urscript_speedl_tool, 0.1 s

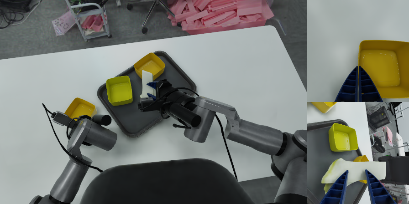R -12 725 348, -54 59 59, -2 -72 70, 37. L -339 855 231, -57 77 31, 39 -8 92, 2. Camera 904, 0 93 38, 100 0 0

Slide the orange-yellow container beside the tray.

speedl(in_tool([0.000, 0.000, 0.000, 0.00, 0.00, 0.00]), a=5) # right
rq_move(178) # right
speedl(in_tool([-0.002, -0.001, -0.003, 0.00, 0.00, 0.00]), a=5) # left
rq_move(255) # left
